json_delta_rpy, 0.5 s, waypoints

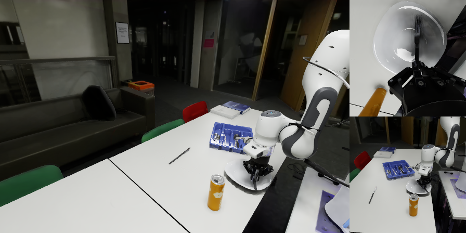R 331 41 51, 0 -5 -100, -90 -43 3, 12. Camera 190 782 638, 61 -68 -40, -74 -68 3

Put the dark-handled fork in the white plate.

{"arm": {"position": {"x": 3.0, "y": 1.1, "z": -2.3}, "rotation": {"roll": 0.3, "pitch": -0.8, "yaw": 0.1}, "grip": 0.00}}
